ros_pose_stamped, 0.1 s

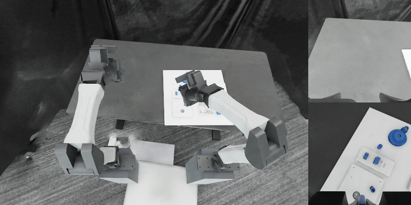R 282 -104 99, 49 25 -84, 47 -88 1, 13. L 342 248 229, 75 -1 -66, -2 -100 -1, 74. Camera -131 50 871, 47 1 -88, 1 -100 -1
right_pose: {position: {x: 0.2822, y: -0.1044, z: 0.0987}, orientation: {x: -0.928, y: -0.237, z: -0.279, w: 0.063}}
right_gripper: {position: 0.0127}
left_pose: {position: {x: 0.3425, y: 0.2480, z: 0.2293}, orientation: {x: -0.911, y: 0.011, z: -0.412, w: 0.001}}
left_gripper: {position: 0.0739}

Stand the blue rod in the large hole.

right_pose: {position: {x: 0.2722, y: -0.0969, z: 0.0928}, orientation: {x: -0.931, y: -0.243, z: -0.266, w: 0.065}}
right_gripper: {position: 0.0000}
left_pose: {position: {x: 0.3425, y: 0.2481, z: 0.2293}, orientation: {x: -0.911, y: 0.011, z: -0.411, w: 0.001}}
left_gripper: {position: 0.0740}
